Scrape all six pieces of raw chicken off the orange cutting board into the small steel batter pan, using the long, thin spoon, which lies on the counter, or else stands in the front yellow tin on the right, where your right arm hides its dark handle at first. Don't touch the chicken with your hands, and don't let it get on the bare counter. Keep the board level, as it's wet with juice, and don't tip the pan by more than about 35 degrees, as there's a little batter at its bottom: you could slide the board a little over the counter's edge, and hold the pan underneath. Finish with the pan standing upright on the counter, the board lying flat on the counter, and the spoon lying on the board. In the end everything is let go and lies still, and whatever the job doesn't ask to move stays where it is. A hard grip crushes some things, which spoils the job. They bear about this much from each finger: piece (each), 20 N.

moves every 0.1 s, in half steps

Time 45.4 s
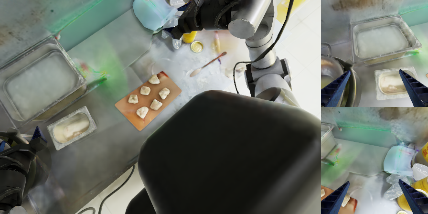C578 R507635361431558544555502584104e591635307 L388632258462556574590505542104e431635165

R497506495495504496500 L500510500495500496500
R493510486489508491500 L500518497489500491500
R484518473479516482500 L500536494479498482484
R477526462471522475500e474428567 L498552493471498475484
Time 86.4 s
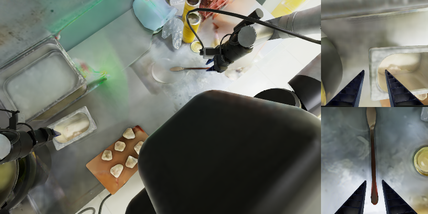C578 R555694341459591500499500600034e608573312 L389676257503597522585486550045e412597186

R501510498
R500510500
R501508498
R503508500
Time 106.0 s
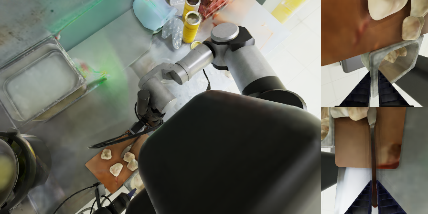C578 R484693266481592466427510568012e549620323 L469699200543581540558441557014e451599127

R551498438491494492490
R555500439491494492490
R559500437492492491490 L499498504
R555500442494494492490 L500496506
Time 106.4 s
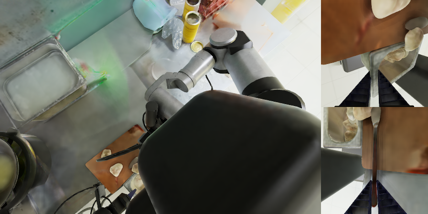C578 R494693254488591460425518564012e550623322 L469700199543581539558442557014e451599127

R545484454495494496490 L500498503
R534470466497496497490
R516466485
R503468497e496496502
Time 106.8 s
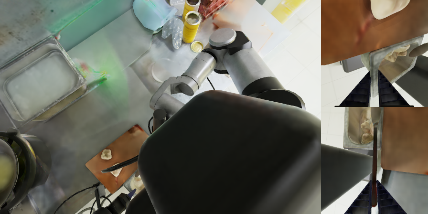C578 R501688247491590458424521562012e549623321 L469700199543581539558442557014e451599127

R497480503e500500500
R498492499
hold
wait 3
R479500509503500503490 L498500499500500497490
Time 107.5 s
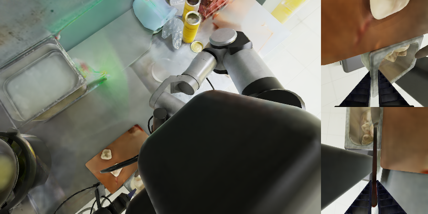C578 R500686248491590458424521562012e548623321 L469699200544581540557441557014e451599127

R460500519505500504490 L498500496
R421498540508502509490 L489502485
R393498553511504512490 L486502480498502499490
R377496560512506513490 L476504469
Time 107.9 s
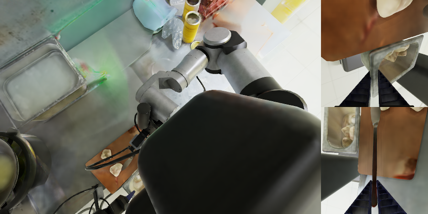C578 R484686256485592464424512563012e542621320 L467700197545580539557440556014e451598126

R377496560511506512490 L469502465
R381500561511506512490e454498479 L464502462
R387504561511506512490e457502476 L464502462
R419524549506506508490 L468502470
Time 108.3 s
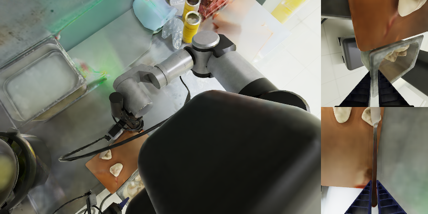C578 R461686267476593471425501566012e533621317 L461700190545580539558441556014e452597126

R443538538502504504490 L473502477
R484540513 L485500484
R508530494 L491500489
R526516472495496493490 L497500495
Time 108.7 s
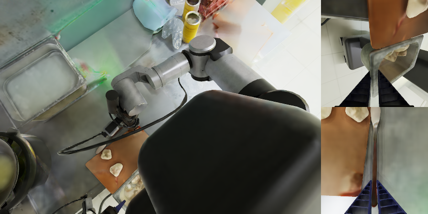C578 R458693269476593471425501567012e531623315 L458700188545581539558441557014e452597126

R531504464491492489490
R538500453489492488490
R540502447491492489490
R545500441492494491490
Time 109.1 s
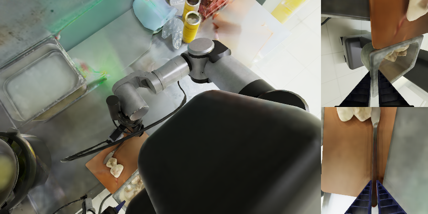C578 R466693259484592464423512562012e531625313 L458700188545581539557441557014e452597126

R550500442494494492490
R553502445495494493490
R553502448497496495490e515528489
R554502449495496496490e516528487
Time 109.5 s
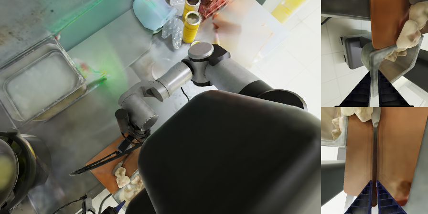C578 R476693248489591460422517560012e533628312 L458700187545581539557441557014e452597126

R554500446494494495490
R552500452497494495490
R550500451498496496490
R540486460
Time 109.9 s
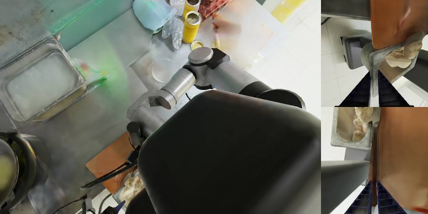C578 R486692238493590458421521558012e534631310 L458700187545581539557441557014e452597126

R530472471498496499490
R513466488
R501466496500498503490
R496480502
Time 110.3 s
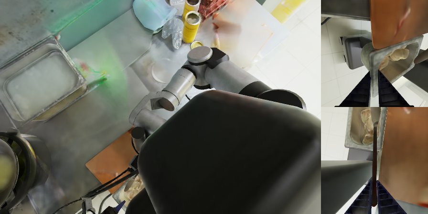C578 R489686235494590457420521557012e533630310 L458700188545581539557441557014e452597126

R499494502
hold
hold
R492502506503502503490 L499500504
R482502511505506504490 L496500507500504500490
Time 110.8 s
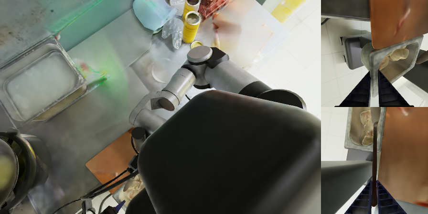C578 R488686236493590458420520557012e533630310 L457700188545581539557441557014e452597126

R467504519508512507490 L491500511500508500490
R452504525509514511490 L487500512498508499490
R446504530511516512490 L485500514500508500490
R443504530511518512490 L485500514500510500490
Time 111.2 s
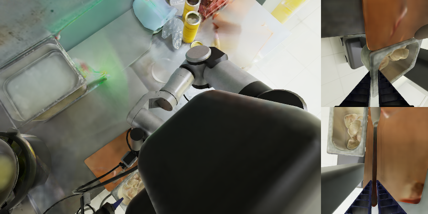C578 R480687241483592465425511566012e531629310 L455700190547580536560441553014e448599128

R444506528509518511490 L488500511500508500490
R447508525509516511490 L488500511500506500490
R462514520508512509490 L501498498
R475520510505506507490 L510496488
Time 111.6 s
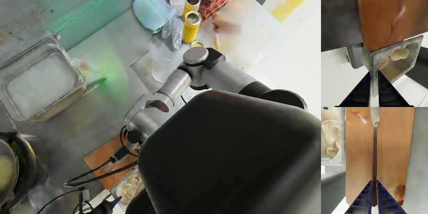C578 R469689246472592474433500574012e529629309 L454699192549580534563441551014e445599130

R489528504 L514476483
R497532500 L512456486
R500526500 L508436491
R501518498 L505428494
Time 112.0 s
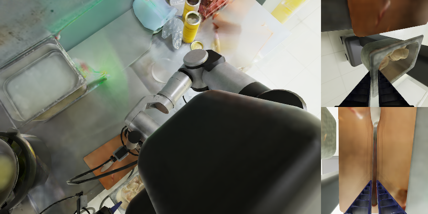C578 R468694247471592475434500575012e530631308 L456690189549580534562440551014e449592127

R498508499500500500516 L503440497
R500504500500500500516 L501458498
R500500500500500500513 L504480498
L503494500
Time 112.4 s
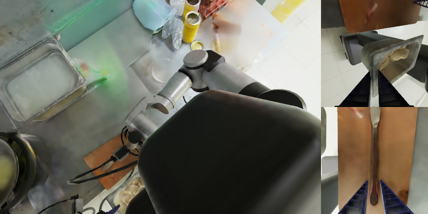C578 R468695247471592475434500575027e530631308 L456682189549580534563441550014e452588126

hold
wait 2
R503490503 L500490500
R506478505 L500482500
R514456520500502500500 L500462503
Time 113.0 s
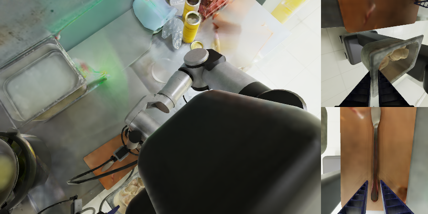C578 R469691247472593475434500575027e532630310 L456679189549580534562441551014e453587126

R521440531500504500500 L497448503
R529440559500512503500 L490446518
R536448578499518504500 L481452528
R547460596499524502500 L466470555
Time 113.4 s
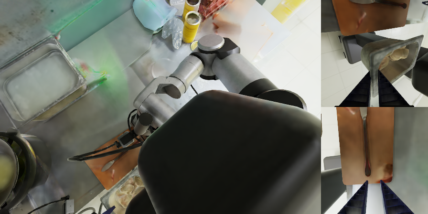C578 R475681258469592477440500580027e539625317 L454670192549580534562440551014e454585125

R550464604499526502500 L453484576500498503490
R551466610500528503500 L442492590
R548466610499528504500e613470526 L443496591500496500490
R549466608499528504500e613468516 L438500594
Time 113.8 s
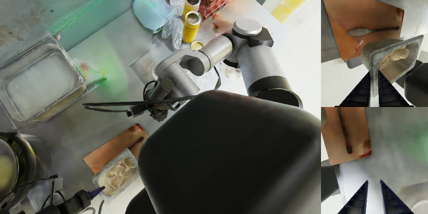C578 R487673283463591483459500591027e564617326 L443668212549580535561440552014e434580140

R548466610499528502500 L436502596500496503490
R546468603499526502500 L432504594
R542470602500526503500 L430506593
R532478573500520503500 L426510595
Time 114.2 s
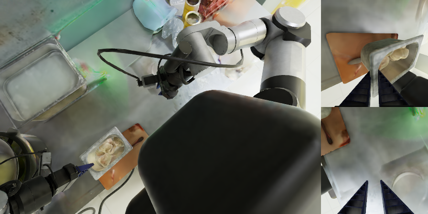C578 R495668301460591489474500597027e582608326 L433668230548580536560440552014e421568164

R521486549502514501500 L429510595
R510494522 L431508596
R503498508 L432508594
L446514575e484546565
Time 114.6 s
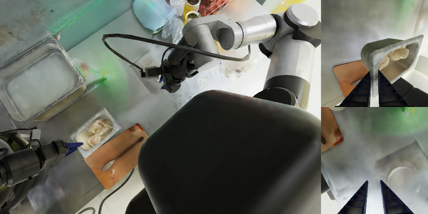C578 R498666308459591492480500598027e587605326 L420670249548580535560441553014e415570189

L459518554e487550539
L479522527
L490524515
L496520505
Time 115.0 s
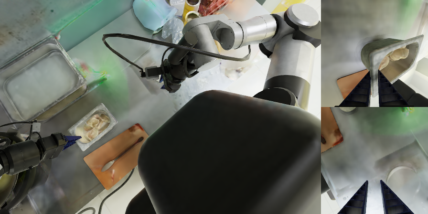C578 R498666308459591492480500598027e587604326 L415675256548581535561441554014e413578194

L496512505e495522490
L495502506e496518489
L495498506
L495498503
